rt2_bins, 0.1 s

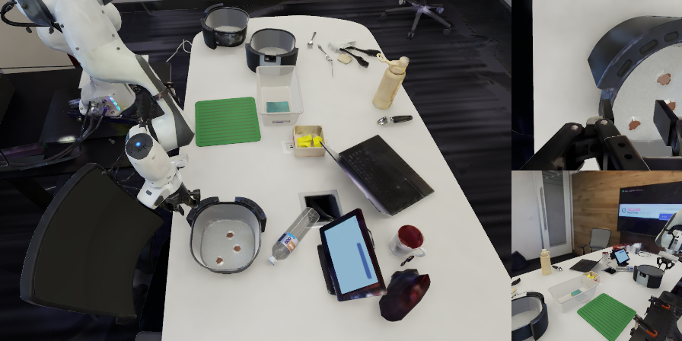R 281 -545 184, 17 -4 -99, 99 3 16, 41. Camera 443 -1034 1120, 7 55 -83, 99 -13 0

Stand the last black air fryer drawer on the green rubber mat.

0 127 124 128 129 128 125 137
